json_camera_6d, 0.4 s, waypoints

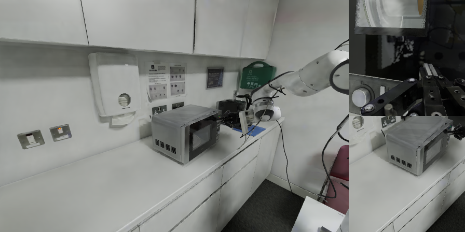R 304 31 967, -86 15 50, -26 -95 -17, 0. Camera 534, -1 -95 -31
{"arm": {"position": [0.304, 0.031, 0.967], "rotation": [-0.447, 0.278, -0.850, -0.263, -0.949, -0.172], "gripper": 0.000}}

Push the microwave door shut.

{"arm": {"position": [0.304, 0.035, 0.968], "rotation": [-0.434, 0.288, -0.854, -0.262, -0.947, -0.186], "gripper": 0.000}}
